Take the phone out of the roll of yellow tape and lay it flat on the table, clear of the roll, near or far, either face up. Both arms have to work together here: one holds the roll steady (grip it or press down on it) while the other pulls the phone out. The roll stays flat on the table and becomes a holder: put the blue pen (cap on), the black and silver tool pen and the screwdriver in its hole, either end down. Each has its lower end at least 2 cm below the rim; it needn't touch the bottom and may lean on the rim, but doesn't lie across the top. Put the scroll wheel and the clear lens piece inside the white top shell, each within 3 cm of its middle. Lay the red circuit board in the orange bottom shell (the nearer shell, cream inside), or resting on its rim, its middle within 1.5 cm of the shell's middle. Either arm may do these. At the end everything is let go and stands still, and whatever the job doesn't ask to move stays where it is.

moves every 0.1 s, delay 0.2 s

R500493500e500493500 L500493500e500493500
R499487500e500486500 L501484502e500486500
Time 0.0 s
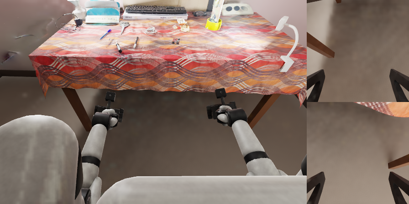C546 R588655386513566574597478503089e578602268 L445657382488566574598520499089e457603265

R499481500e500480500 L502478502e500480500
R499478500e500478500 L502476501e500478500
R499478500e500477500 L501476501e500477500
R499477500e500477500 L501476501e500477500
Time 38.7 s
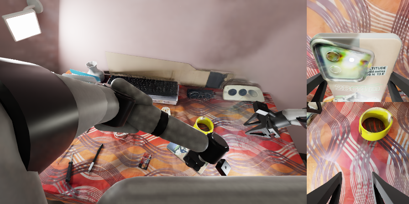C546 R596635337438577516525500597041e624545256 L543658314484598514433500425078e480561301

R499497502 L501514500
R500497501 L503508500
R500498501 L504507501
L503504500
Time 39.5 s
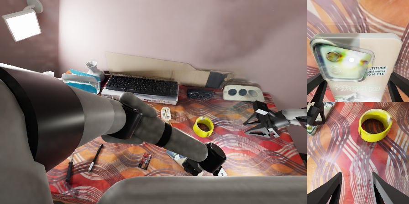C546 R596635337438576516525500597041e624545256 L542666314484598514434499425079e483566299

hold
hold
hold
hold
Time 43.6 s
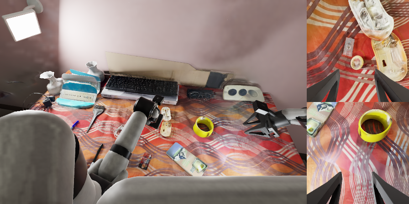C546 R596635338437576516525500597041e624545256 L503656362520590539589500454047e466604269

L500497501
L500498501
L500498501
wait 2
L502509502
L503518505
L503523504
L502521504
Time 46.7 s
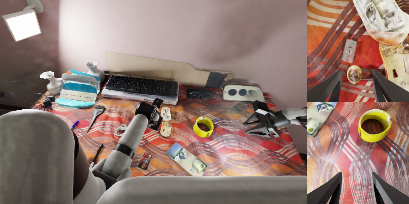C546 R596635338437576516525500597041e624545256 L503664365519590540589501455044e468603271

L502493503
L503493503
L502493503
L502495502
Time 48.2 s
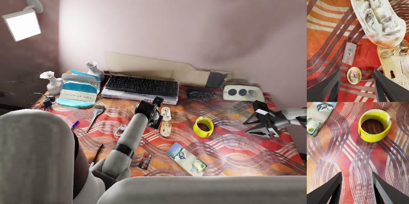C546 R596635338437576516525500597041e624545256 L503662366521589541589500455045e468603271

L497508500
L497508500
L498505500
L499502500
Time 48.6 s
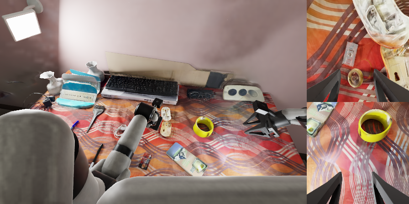C546 R596635338437576516525500597041e624545256 L503665366521589541589500455045e468603271

hold
hold
L498501500
hold
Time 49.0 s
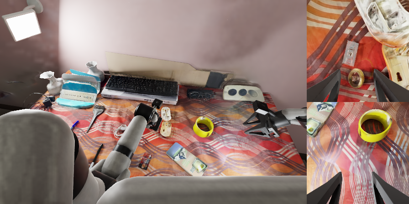C546 R596635338437576516525500597041e624545256 L502666365520589541589500455045e468603271

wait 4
L500500500
L500501500
L500502500
L501502501
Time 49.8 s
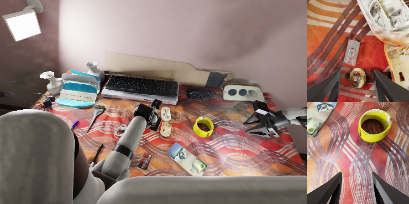C546 R596635338437576516525500597041e624545257 L502667365520589541589501455045e468604271

hold
hold
hold
hold
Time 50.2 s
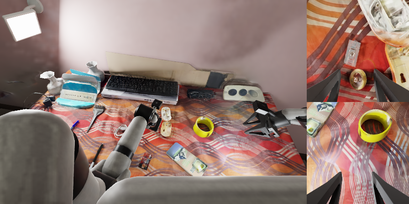C546 R596635338437576516525500597041e624545257 L502667366520589541589500455045e468604271

hold
L499503499
L499504499
L499506499
L498507498
L500500500500500500500 B500500500
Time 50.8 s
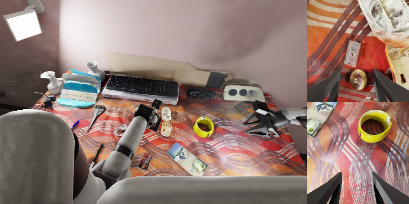C547 R592634337438576517526500597041e619544256 L499667366521589541589500454045e464603271

L500500500
L499496499
L499496500
L500497500500500500464
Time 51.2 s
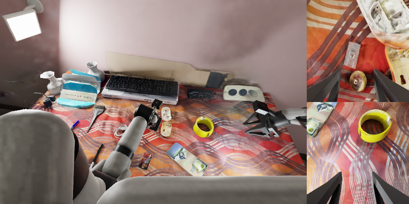C546 R596635338437576516525500597041e624545256 L502667366521589542589500455045e468604271

L500497500500500500464
L501497500500500500477
L501497500500500500491
L500497500500500500491
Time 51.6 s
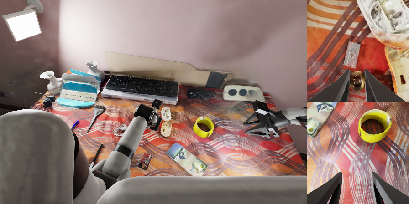C546 R596635338437576516525500597041e624545256 L502667366521589542589500455020e468604271

L500497500500500500491
L500497500
hold
hold
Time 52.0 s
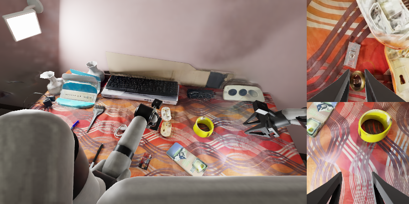C546 R596635338437576516525500597041e624545256 L502667366520589542589500455020e468604271

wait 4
L501489500
L501478500
L502468501
L502465501
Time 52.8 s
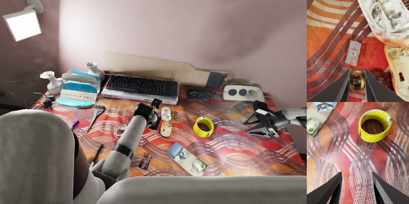C546 R596635338437576516525500597041e624545256 L502663366520589541590500456020e467603271

L508467509501509500490
L515472515501516500490
L519481521501522500490
L519489524501524501490
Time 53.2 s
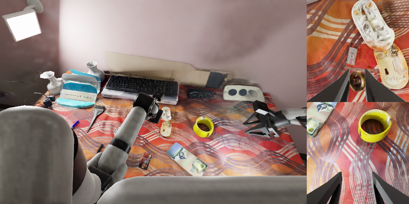C546 R596635338437576516525500597041e624545256 L506651368525589539584499446020e464599276

L517502521500518501490
L514510520501510501490
L509509510501504500490
L509502501
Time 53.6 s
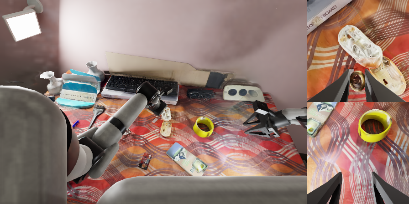C546 R596635338437576516525500597041e624545256 L511651377533589532569501428020e460589286

L504497501
L504497501
L504497501
L504497501
L503498501
L502498501
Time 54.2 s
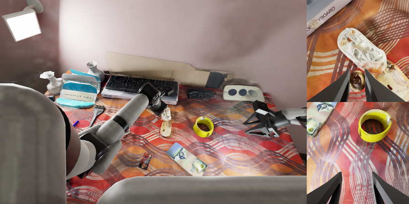C546 R596635338437576516525500597041e624545256 L513653377534589531568500427020e462588288

hold
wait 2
L507505504
L514511509500499501490
L519515510499498500490
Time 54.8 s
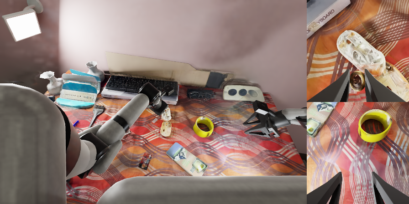C546 R596635338437576516525500597041e624545256 L514653377534588532567501426020e464588289

L518512514500497500490
L512507512
L508505507
L501507504
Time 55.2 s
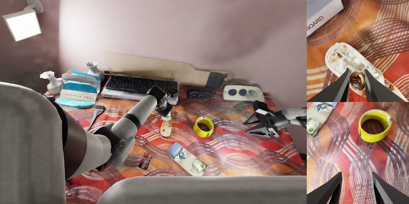C546 R596635338437576516525500597041e624545256 L521660380534589531569499427020e472587292

L496510503
L496506502
L497501502
L498498502501499501514
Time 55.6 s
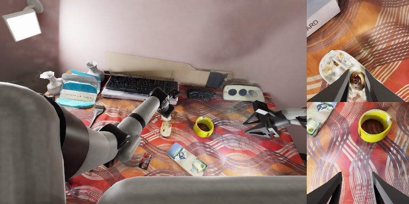C546 R596635338437576516525500597041e624545256 L522663381534589531569499427020e475586293

L497498502501499501512
L497499502501499501509
L496500501
L497499501
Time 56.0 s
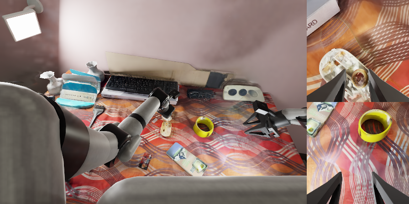C546 R596635338437576516525500597041e624545256 L522663381534589531569500427030e476586293

L498499501
hold
hold
hold
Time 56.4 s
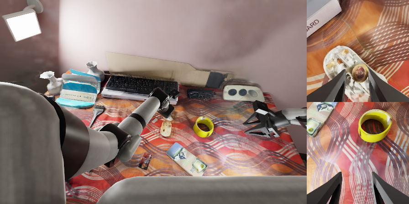C546 R596635338437576516525500597041e624545256 L522662381533589532569500428030e475586293

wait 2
L500489500
L500478500
L497470498499500500500
L493469494498499501500
L478479485496496503511
L466489476494495504511
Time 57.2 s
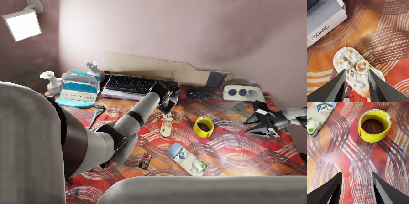C546 R596635338437576516525500597041e624545256 L520653381531589533571501429030e471586292

L458502471493494505507
L456511468492493506500
L475520480494495504500
L491526494497498501500
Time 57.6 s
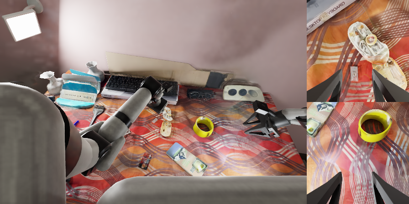C546 R596635338437576516525500597041e624545256 L505650372523593528576501435040e463588288

L501518499
L504506498
L503499500
L503498500
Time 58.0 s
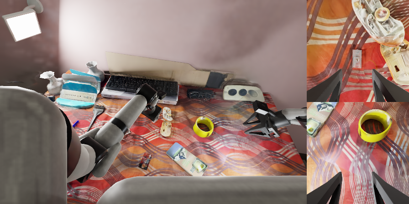C546 R596635338437576516525500597041e624545256 L502657370521594525578500437040e461590286

L502498500
L501498500
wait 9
L501509502
L502519505501501501500
L503523505
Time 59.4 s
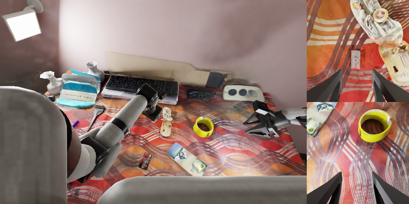C546 R596635338437576516525500597041e624545256 L503657371522594526577500437040e462590286

L503520505
L503513505
L501509502
L499505502
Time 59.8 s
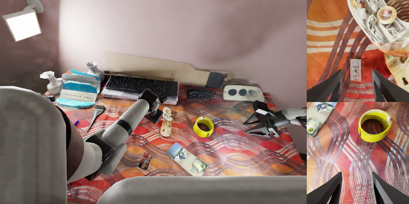C546 R596635338437576516525500597041e624545256 L504666372521594526577500436040e466590287

L499506501
L499504500
L499502500
L498501500
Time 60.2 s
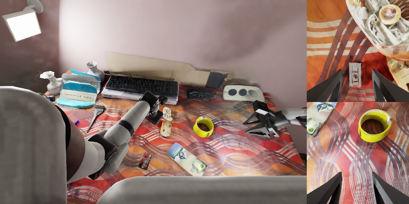C546 R596635338437576516525500597041e624545256 L505667373521594526577500436041e467590288

L498501500
L498502500
L498502500
hold
hold
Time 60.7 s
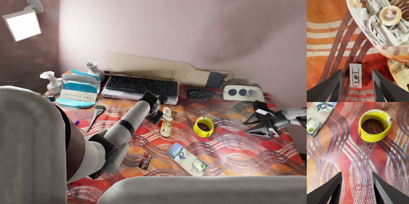C546 R596635338437576516525500597041e624545256 L505667373521594526577501436041e467590288

hold
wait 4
L498501499500499500468
L498501499500499500468
L499501499499500500480
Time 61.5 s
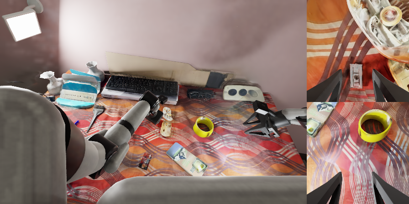C546 R596635338437576516525500597041e624545256 L504667373521594527577501436029e467590288

L501499497499500500494
L500499497499500500494
L500498498500500500494
L501498498500500500504
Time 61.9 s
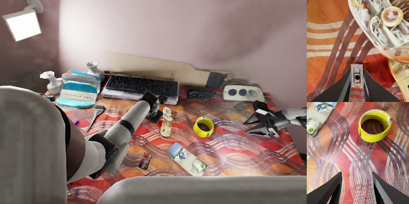C546 R596635338437576516525500597041e624545256 L504667373521594527577501436015e467590288

L500499498
L499500498
L499500498
hold
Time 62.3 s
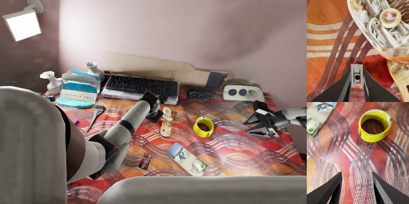C546 R596635338437576516525500597041e624545256 L505667373521594527577501436016e467590288

hold
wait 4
L500486500
L500474500
L503464501500499499500
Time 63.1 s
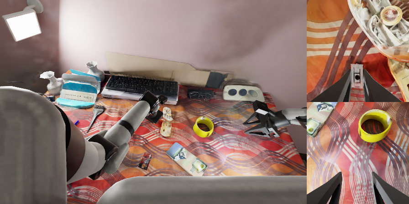C546 R596635338437576516525500597041e624545256 L504666372520594526577501437016e467590288

L503460501500498500500
L514464501501488500500
L524472500501478499500
L537483494500474497500
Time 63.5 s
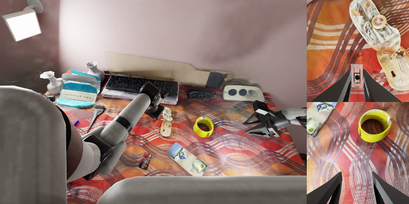C546 R596635338437576516525500597041e624545256 L504652373516595528582503443016e470591286

L541488491499473497500
L533499499499479497500
L528509507500486496500
L514509507500493498500
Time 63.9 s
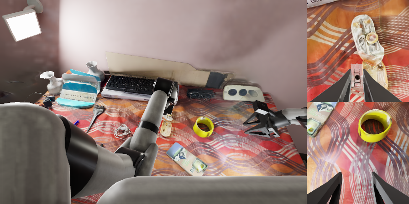C546 R596635338437576516525500597041e624545256 L517648371507594533597501474016e489595283

L506504500
hold
hold
hold
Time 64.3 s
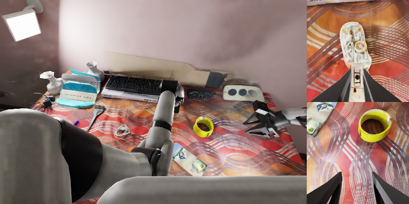C546 R596635338437576516525500597041e624545256 L520650373506594534598500480016e497594283

hold
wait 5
L500509509500502500500
L501518517500503500500
L501516517501503500500
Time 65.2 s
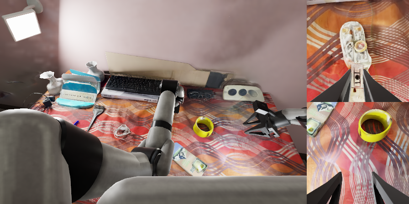C546 R596635338437576516525500597041e624545256 L520653373506594533598500480016e497592284

L502508514502503500500
L504506509
L502508505
L502504503
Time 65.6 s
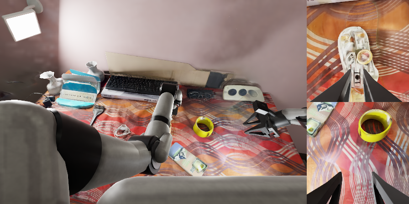C546 R596635338437576516525500597041e624545256 L519660378506594533597502477016e496589289

L503499502
L503495504501500499514
L502495504501500499508
L501495504
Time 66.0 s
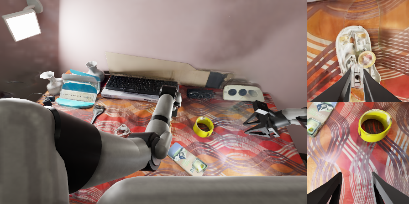C546 R596635338437576516525500597041e624545256 L519662377506594532597501477018e496587290

L501496503
L501497502
L501498501
hold
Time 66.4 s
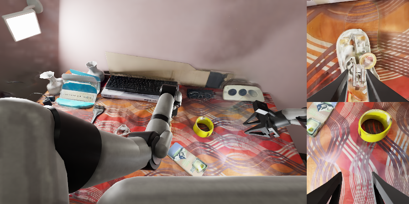C546 R596635338437576516525500597041e624545256 L520661378506594533597501477024e496587290

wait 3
L501494500
L501490500
L501485499
L500484498
L501482497
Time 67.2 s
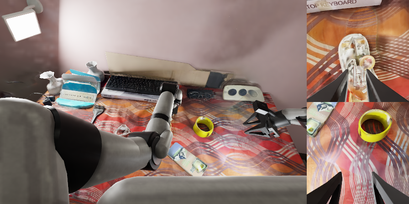C546 R596635338437576516525500597041e624545256 L520656380507594534597502477024e496587290

L499480496
L499488497
L499498497
L499503495
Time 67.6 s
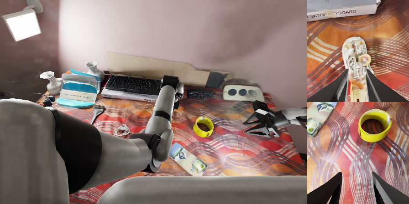C546 R596635338437576516525500597041e624545256 L520649380507593535597501477024e497588289

L499503495
L499503495
L500502497
hold
